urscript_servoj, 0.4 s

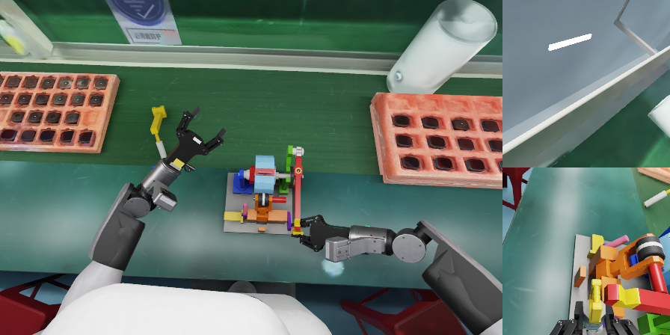R joints -53 72 10 -118 17 -22 39, 221 -150 125, 14 84 -52, 96 1 28, 20. L joints 7 24 16 -98 16 -41 -4, 439 79 292, 64 -65 40, -33 -71 -62, 70. Camera 142 -32 841, 33 1 -94, 4 -100 0
servoj([-0.9174, 1.2644, 0.1791, -2.0682, 0.2890, -0.3866, 0.6812]) # right
rq_move(183) # right
servoj([0.1195, 0.4216, 0.2753, -1.7017, 0.2736, -0.7218, -0.0683]) # left
rq_move(3) # left

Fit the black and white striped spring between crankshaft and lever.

servoj([-0.9783, 1.2472, 0.2639, -2.1138, 0.2874, -0.3396, 0.7084]) # right
rq_move(240) # right
rq_move(0) # left
